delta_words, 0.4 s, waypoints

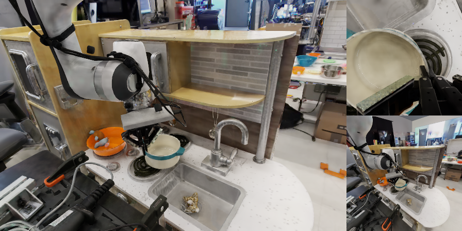R -119 418 546, 0 100 -1, -93 0 -36, 3. Camera 502, -3 47 88, 100 6 0

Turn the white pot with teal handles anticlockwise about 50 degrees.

R left 14 near 22 ccw 19 close 3
